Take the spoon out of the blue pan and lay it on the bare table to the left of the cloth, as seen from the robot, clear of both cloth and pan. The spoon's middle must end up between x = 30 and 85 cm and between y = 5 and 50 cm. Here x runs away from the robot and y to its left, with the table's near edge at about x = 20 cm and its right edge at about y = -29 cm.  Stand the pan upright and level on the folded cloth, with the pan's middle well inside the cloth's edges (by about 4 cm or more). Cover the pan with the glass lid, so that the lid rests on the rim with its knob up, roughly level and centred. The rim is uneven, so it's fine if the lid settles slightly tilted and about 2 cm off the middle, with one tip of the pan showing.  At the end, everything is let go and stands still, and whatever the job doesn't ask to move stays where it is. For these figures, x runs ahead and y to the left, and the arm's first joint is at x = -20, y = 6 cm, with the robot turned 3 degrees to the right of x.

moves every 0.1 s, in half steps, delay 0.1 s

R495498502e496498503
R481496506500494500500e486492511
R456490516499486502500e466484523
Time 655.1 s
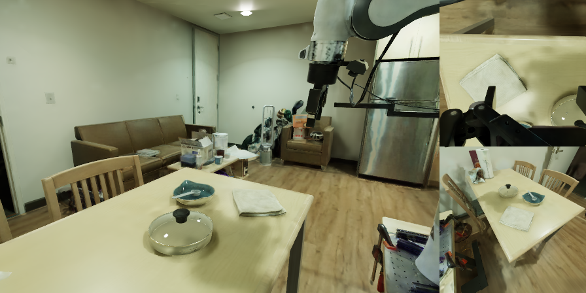C513 R568524414499599515448513416088e677457354

R426484527496476503500e443474538
R394480541496466503500e415466558
R366484553494458504500e390460576
R341490567494454504500e364462592
R320502582494448504500e343470607
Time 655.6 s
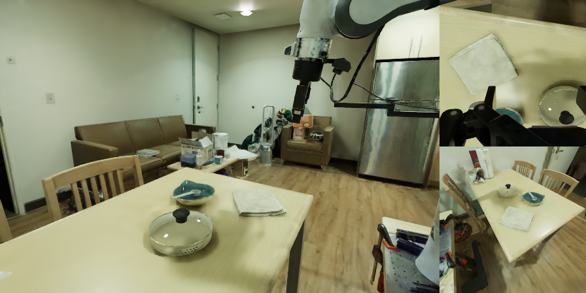C513 R554522419494599515462512408088e668454360

R302516590494444504500e325482616
R289534602496442504500e312500624
R280552611497440505500e301522628
R279574617499438506500e296544628
R279594622502438505500e296570623
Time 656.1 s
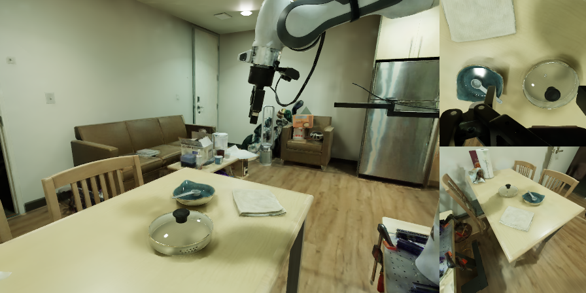C513 R522527435486598511495511401088e641452378

R286614623506438505500e299594618
R296632623508438506500e309616612
R312648620511440505500e322634603
R328658615513442505500e339650593
R345662603515444505500e355660579
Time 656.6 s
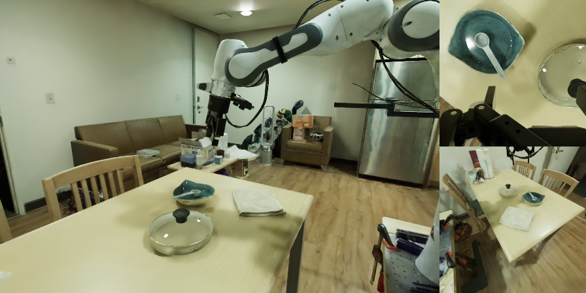C513 R489550456480597510532516407088e609467397

R364660592516446504500e374664567
R382654582516450504500e394662554
R399642568516454504500e411656543
R414626555516460504500e428644531
R430606545515466505500e444624521
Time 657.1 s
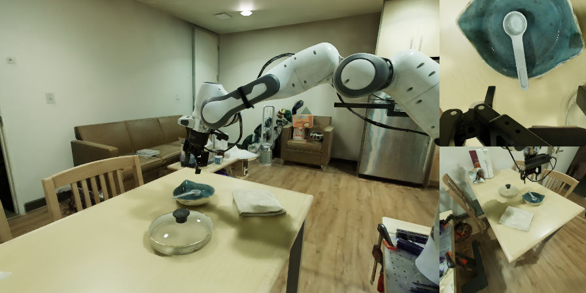C513 R470581470477597512559524423088e590491408

R444580535513472505500e460602513
R458550526509480505500e471574508
R470520516507488504500e483548503
R477502511504492504500
R482494509503496504500
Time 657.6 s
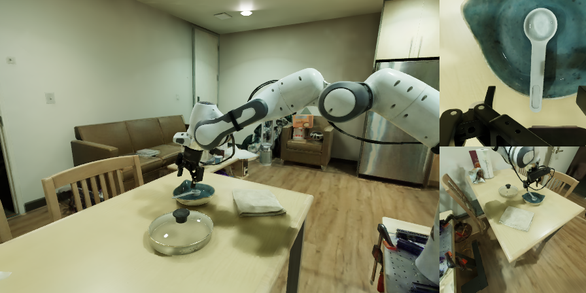C513 R464595475474596514569528433088e584506411

R486494506
R488498505
R491502504
R494504504
R496504503
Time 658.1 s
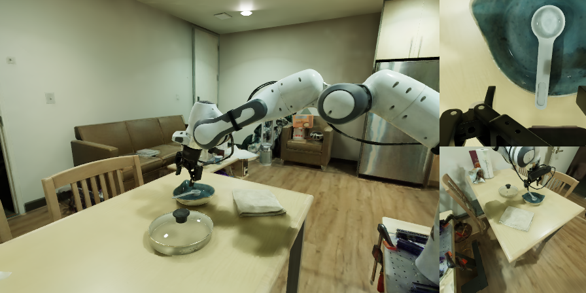C513 R462594475473595514569530434088e583507411

hold
hold
hold
hold
hold
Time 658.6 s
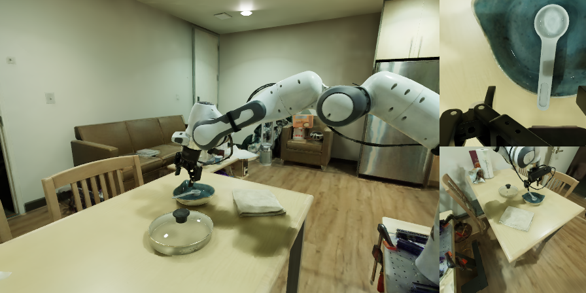C513 R462595476473595514569530434088e583508411

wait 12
R511506501501500498460
R521514502499500497460
R531534505499500497462
R535546506498500495472
R531546509499500497483
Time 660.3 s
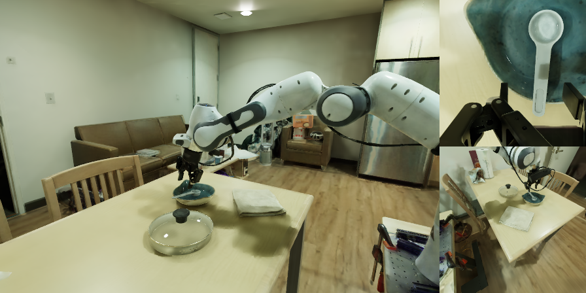C513 R464598476475596514570528434058e583508411

R518542509500498500493
R503536508
R491532509
R485530508
R482522509502500505500
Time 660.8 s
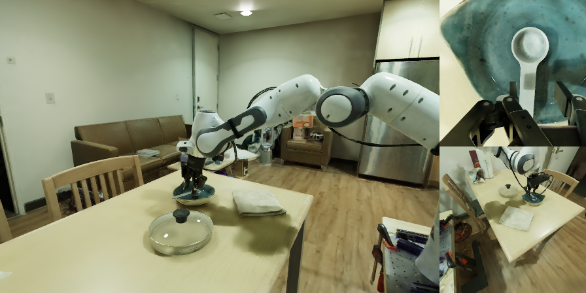C513 R469605476479597512571524433046e583509412

R479520510504500506500
R477518511504500506500
R476518512504500506500
R476518512503500508500
R476516512504500506500
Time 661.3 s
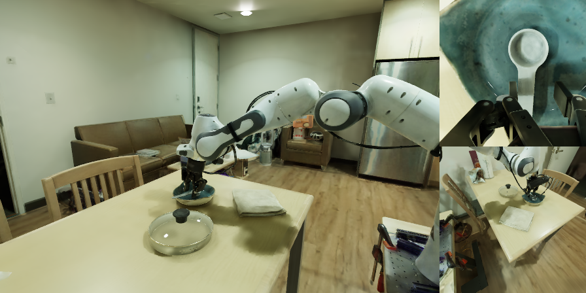C513 R469608477479597512571524433046e583511413

R478512512504500506500
R478508512504500506500
R479506510504500506460
R482504509504500506460
R482504509504500506460
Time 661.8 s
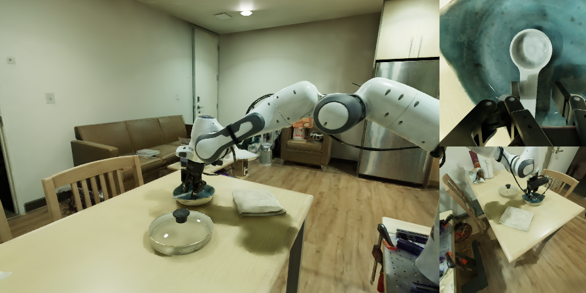C513 R468609477479597512571524434037e582514413

R485504508502500505469
R488504505502500505479
R492504503501500503481
R497504501499500502481
R501504498500500500482
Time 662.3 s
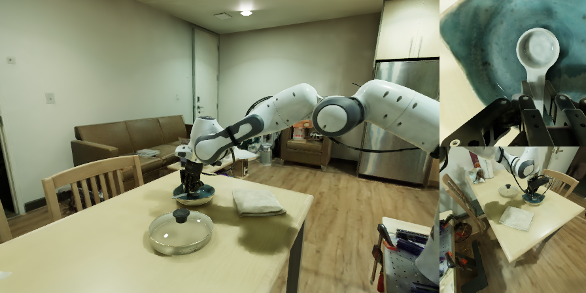C513 R466609478476596514570527434019e582515413

R501504498
R502504496
R502504496
R504504497
R504504497
R504504497
R504504497
R504504497
R504504497
R504504497
R504504497
R504504497
R504494497
R504484497
R508456493498506499490
R513428487499512497490
R530410472499524497490
R548400457501536494490
R572408442500544491490
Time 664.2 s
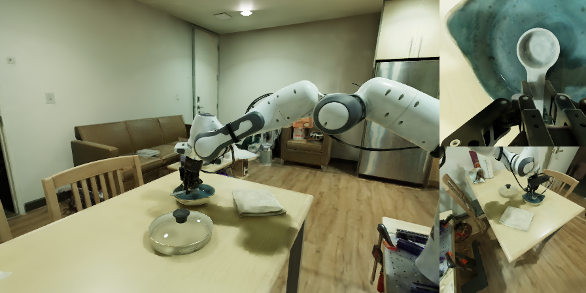C513 R465605477475596514566527430019e582512412

R590418433501546489490
R602434431503548490490
R610444432503548490490
R615454433505550491490
R615458433505550491490
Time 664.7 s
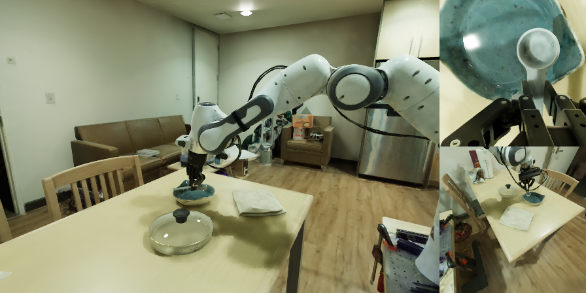C513 R474596465484597519547524415019e585494401

R613462432505550494490
R609464430505548494490
R609468432505548494490
R607470431504548496490
R605474434504548496490
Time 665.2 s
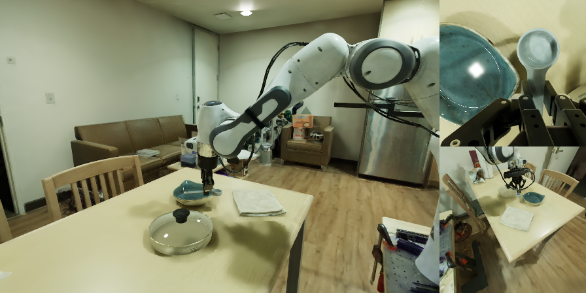C513 R488595452494597523522523405019e590482390

R603476433504548496490
R602482435504548496490
R600488436505548494490
R599498438504548493490
R595508440504548493490
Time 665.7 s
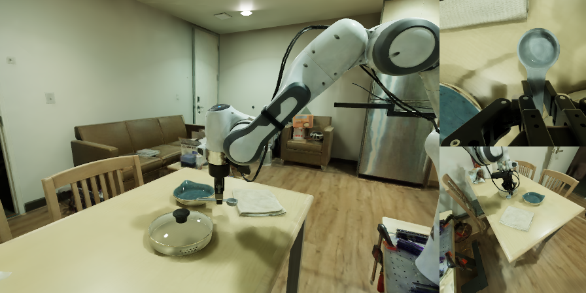C513 R501597440502597524498524403019e594475383

R575498462504534493490
R565504473504532493490
R554506482504532496490
R550510485504532496490
R539502490504524496490
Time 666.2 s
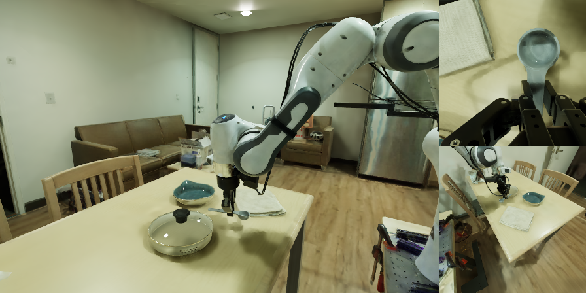C513 R511605430510597523476524406019e595473378

R527504496504518496490
R520506501504516497490
R516508504504514497490
R513506505504512497490
R510500503503510499490
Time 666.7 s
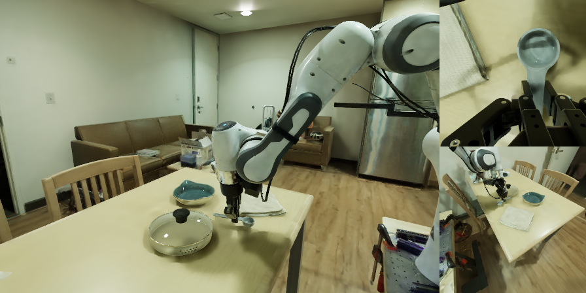C513 R515609429514597522469526408019e594474378

R505498503503508499490
R501498503502508501490
R498498504502506501490
R498498504501506503490
R496498503501506503490
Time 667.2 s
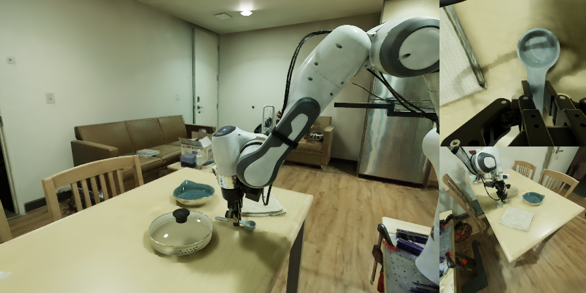C513 R517612429516596523468527409019e593476377

R496494503501506503490
R496490503501506503490
R496488503501506503514
R496488503501506503512
R496488503501506503512
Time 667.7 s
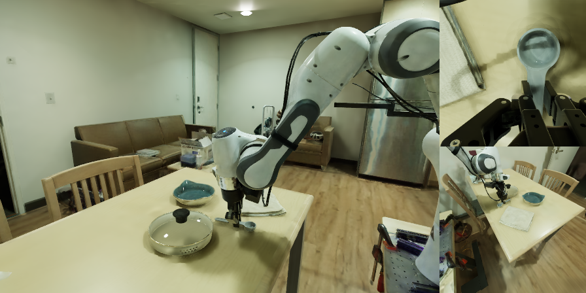C513 R517613429515596523468527409019e592476377

R496488503501506503500
R496488503
R499488502
R499490502
R501492498
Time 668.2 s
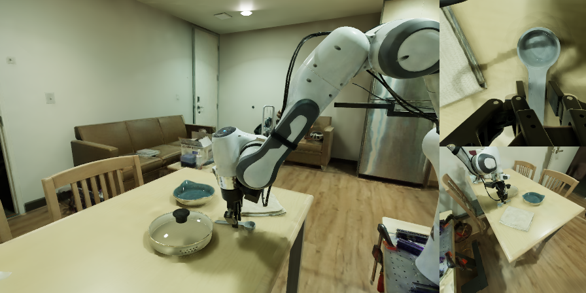C513 R516613429515596523465527410031e592476377

R501492498
R504494497
R504496497
R505498498
R505498498
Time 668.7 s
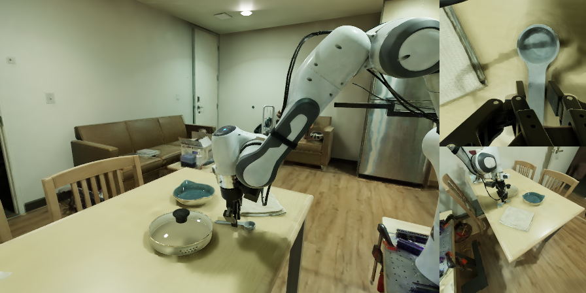C513 R515612429514596523465527410031e592476377

R505500498
R505500498
R505500498
R505500498
R505500498
R505500498
R504500497
R503498499
hold
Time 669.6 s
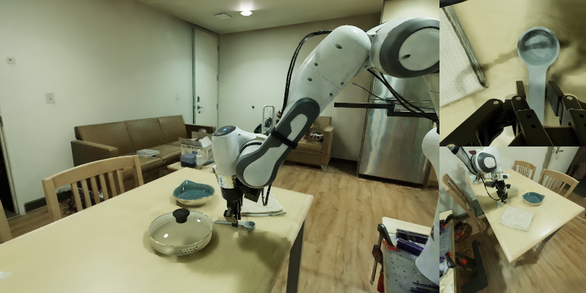C513 R516612429515596523465527410031e593476377

hold
R496476494
R492456489
R484440510493508505500
R476432535487516512500
R471444566482522518500
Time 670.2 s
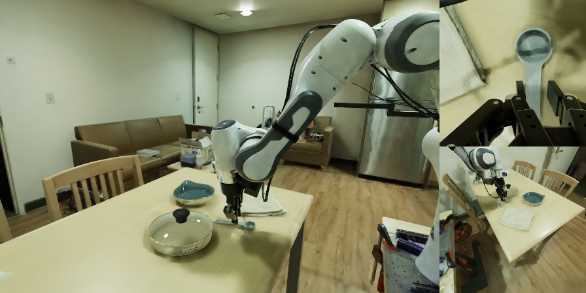C513 R515607428514597521463525411031e595474378

R468460589480524521500
R467480600478524522500
R463492600477522524500
R458500597477522524500
R452506599478522525500
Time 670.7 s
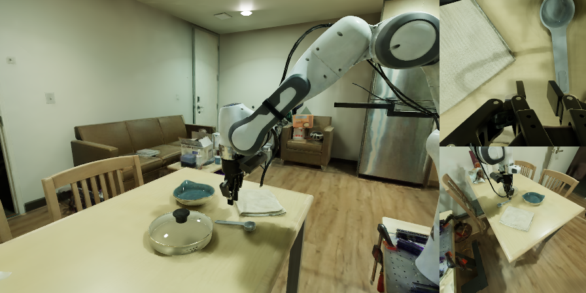C513 R512598443503600506445506417031e598472386

R451512601479522523500
R450516603479522523500
R450520603479522523500
R451520605479522523500
R452520608479524523500
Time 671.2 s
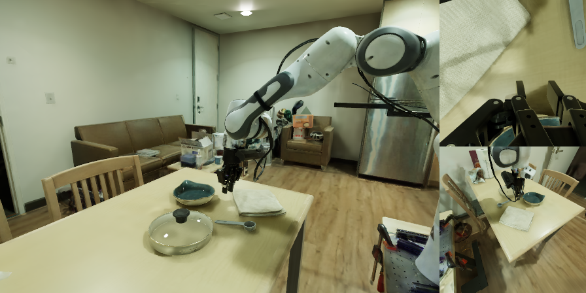C513 R508596460487599493432486428031e598476398

R452520608478524522500
R453522611477524524500
R452522608478522525500
R461524586484514519500
R464526576487512516500
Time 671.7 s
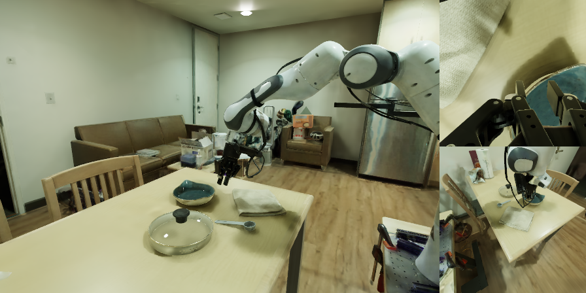C513 R503596477471594482424466444031e597483410

R464526567488512514500
R466524563488512514500
R472524560489510512500
R478524556492510512500
R481524551494508508500
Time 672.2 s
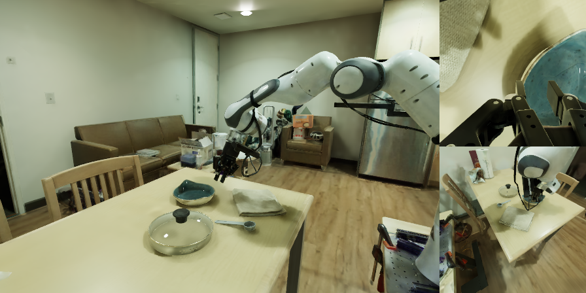C513 R499596486462590478423456453031e597489417

R483524543494506508500
R483524538495506506500
R485524539495506506500
R486524540495506506500
R488524537495506506500
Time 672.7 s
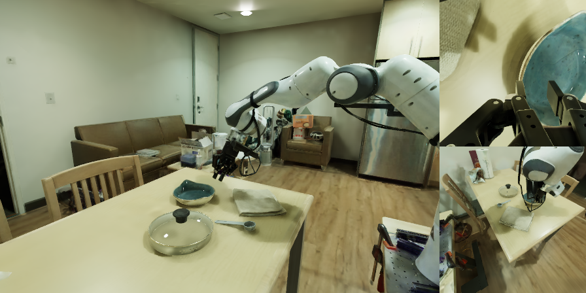C513 R498596490458588477423452457031e597493420

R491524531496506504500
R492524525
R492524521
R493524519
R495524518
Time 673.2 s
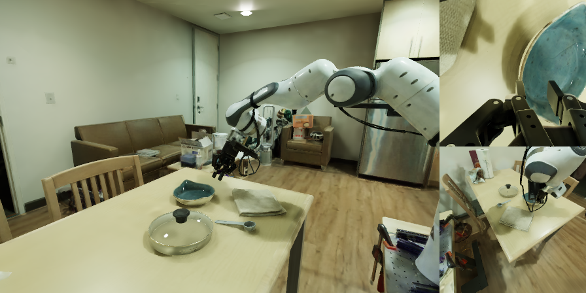C513 R497596492456587476424450459031e597495422

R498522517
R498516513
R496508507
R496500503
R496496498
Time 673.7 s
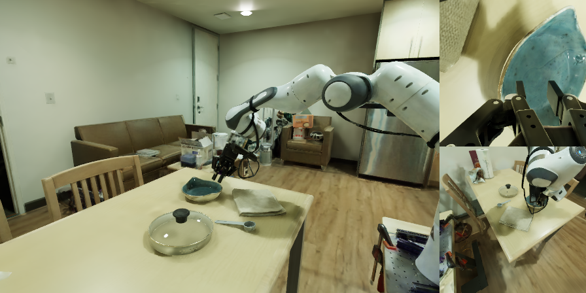C513 R496599495455586476424449460031e597498424

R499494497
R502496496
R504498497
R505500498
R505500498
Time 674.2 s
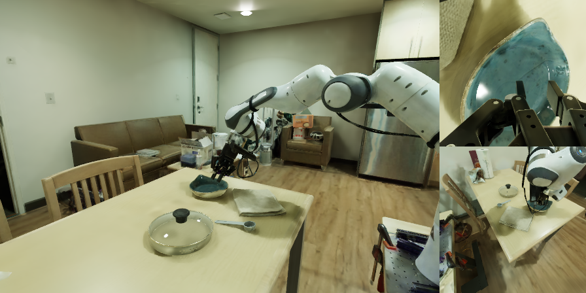C513 R495599495455586476424449461031e597499424

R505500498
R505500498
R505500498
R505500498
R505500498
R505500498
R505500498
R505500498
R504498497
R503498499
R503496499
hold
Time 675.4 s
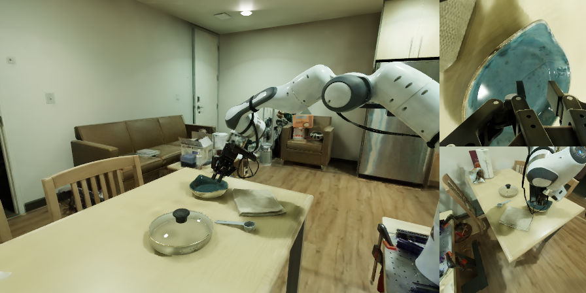C513 R496599495455586476424449461031e597498424

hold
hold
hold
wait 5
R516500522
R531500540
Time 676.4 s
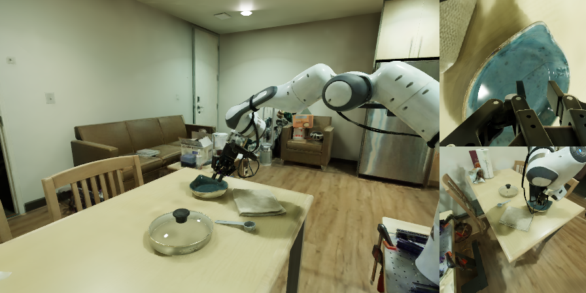C513 R496599495455586476423449461031e597498424

R548498560
R560498573
R558496572
R549502567
R538508562
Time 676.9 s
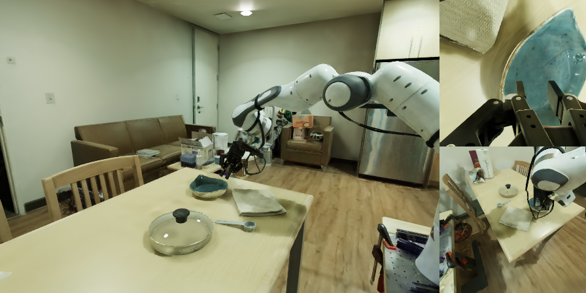C513 R506598505455586477422450462031e600498428

R520524548
R506538537
R489548521
R478550512
R478540509
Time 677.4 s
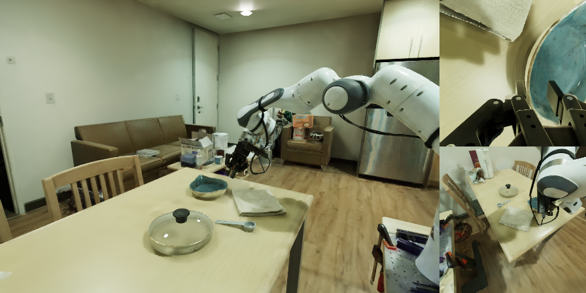C513 R512601510455586477422450462031e602501431

R474534507
R473528509
R473526509
R476522512
R476524512
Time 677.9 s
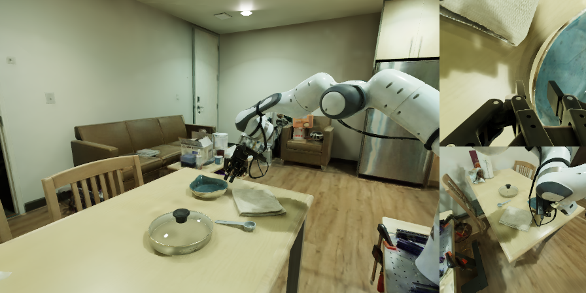C513 R510605509456587476422450462031e601504432

R476524512
R476524512
R476524512
R476524512
R477520515
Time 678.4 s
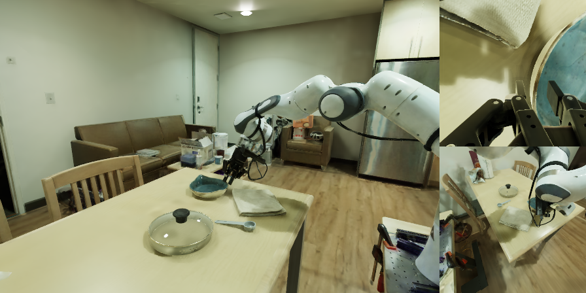C513 R509608508457586475423450461031e600506432

R478516516504502504500
R480514517504502504469
R482512518504502504469
R482512518504502504474
R482512518504502504484
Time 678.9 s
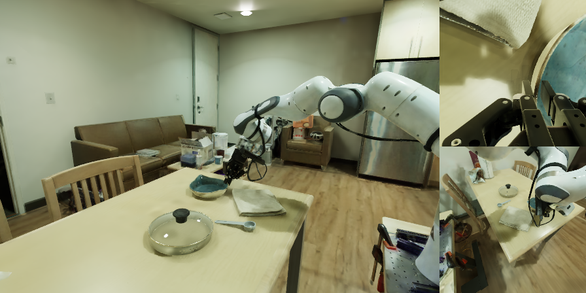C513 R509608508456587475423450461011e600507432

R484512514503502504494
R492514512
R496512507
R500512504
R501512503
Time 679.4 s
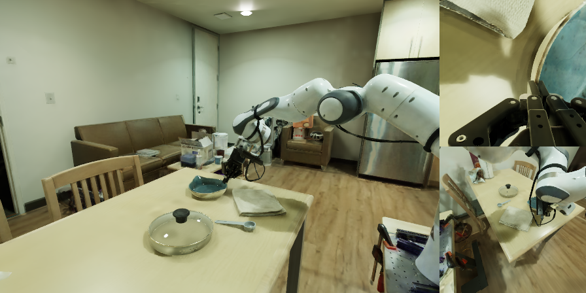C513 R506608510455586477424449461004e600508433

R503512504
R503512504
R504512502
R504512502
R504512502
R504512502
R504512502
R504512502
R504512502
R504512502
R504512502
R504492500
R504474500501500498496
R521452493500490500496
R539432484498482499496
R565424473497472501496
R589422457495468502496
R604428445492466503496
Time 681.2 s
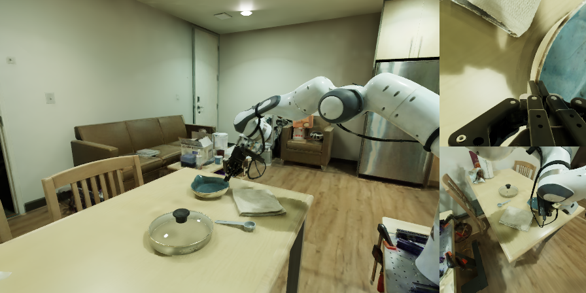C513 R510606511456586475426450455004e601507433

R610434432491466504496
R610440424491464504496
R609446418491464504496
R608448415491464504496
R606450415491466504496
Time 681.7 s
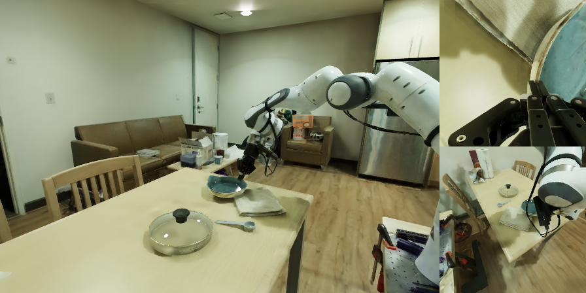C513 R527603506461586466437449442004e607497433

R606452415491466504496
R600454418491468504496
R590456424491470504496
R577456431491474504496
R557456441491480504496
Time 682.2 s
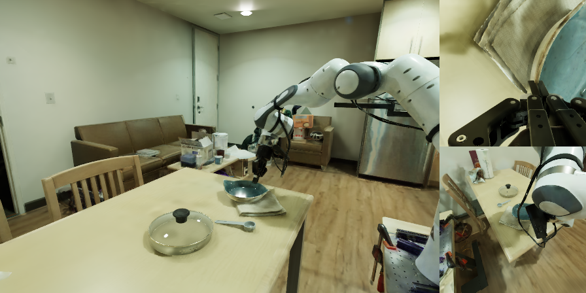C513 R543604498468585459448447433004e612490432

R547460447493486505496
R540464451494490504496
R537468454494492504496
R536470455494494504496
R534472459495494502496
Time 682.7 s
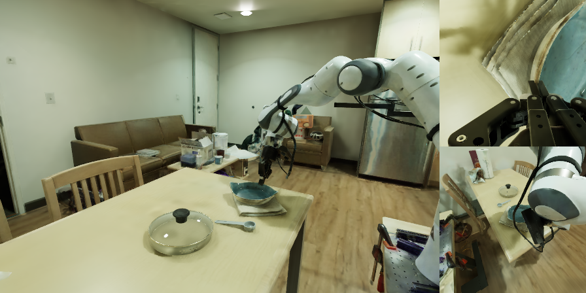C513 R548604495469584456452446431004e614487431

R528478463495494502496
R524482465496494503496
R521488468496496503496
R520486470496496503496
R517486471
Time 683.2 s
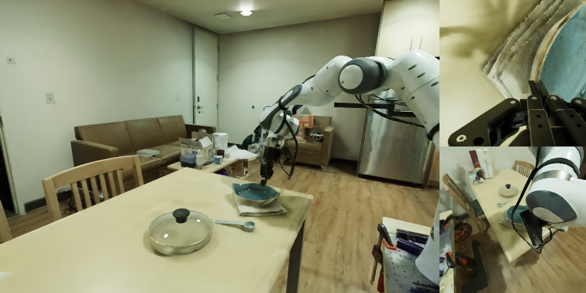C513 R550605494470584455453445431004e615486431

R517484471
R517484471
R516484472
R516484472
R515484474
R511486479
R505486485
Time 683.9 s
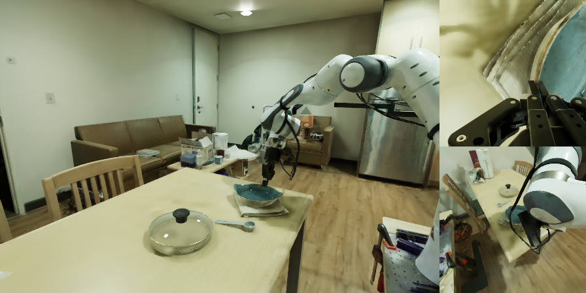C513 R552605491470583454455445430004e615485430

R501488494
R496488500
R495492506
R495494506
R495498506
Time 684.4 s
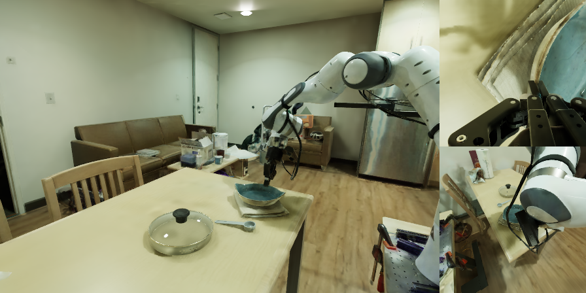C513 R553603489470583453455444430004e616483429

R496500504
R496502504
R496502504
R496502504
R496502504
R496502504
R496502504
R498502504
R498502504
R499504502
R497504501
R497504501
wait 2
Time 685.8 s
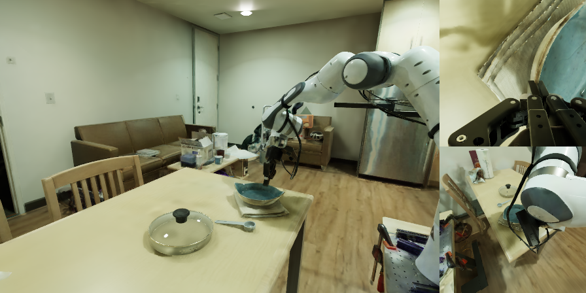C513 R552603490469583453455444430004e616483429

hold
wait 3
R501506498
R501514498
R501518498
R500518500
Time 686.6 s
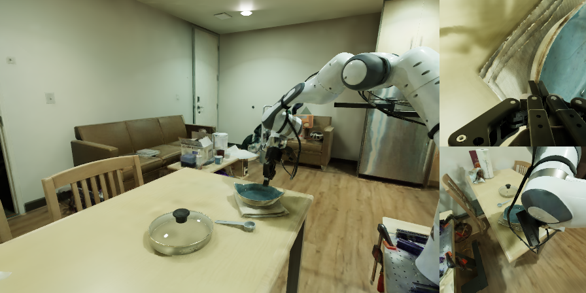C513 R552604490470583453454444431004e616484429

R499514502
R499510502
R499510502502500501515
R499508502502500501515
R499508502502498501514
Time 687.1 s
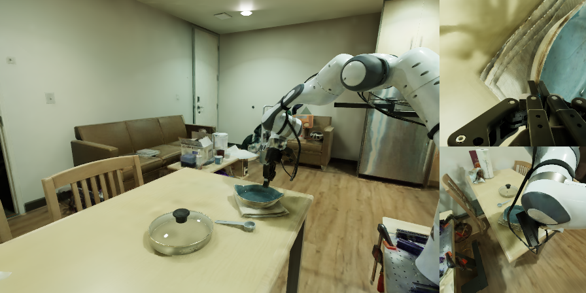C513 R552605490469583453454444431010e616484430

R504510502
R504510502
R505510503
R504508504
R504504502
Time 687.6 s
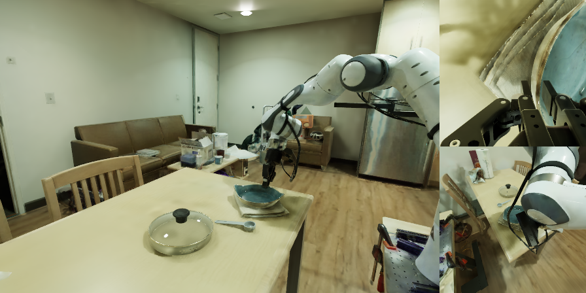C513 R552605490469582453454443431019e616485430

hold
hold
hold
R509482509
R515464519
R507446513502500496500
